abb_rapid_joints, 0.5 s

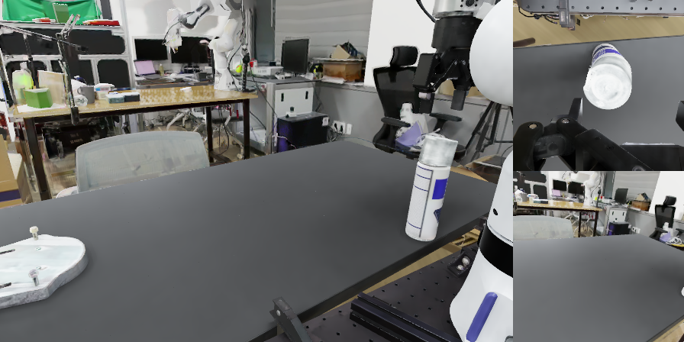R joints -16 -41 -18 -163 -13 121 -23, 258 -171 267, -1 1 -100, 2 100 1, 88. Camera -128 437 383, 82 -45 -35, -48 -88 0
MoveAbsJ [-16.0,-41.4,-18.4,-162.9,-13.0,121.1,-23.0], vmax, fine, tool0;
g_MoveTo 88.1;

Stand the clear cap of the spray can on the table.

MoveAbsJ [-16.9,-41.5,-18.6,-163.3,-13.8,122.2,-24.1], vmax, fine, tool0;
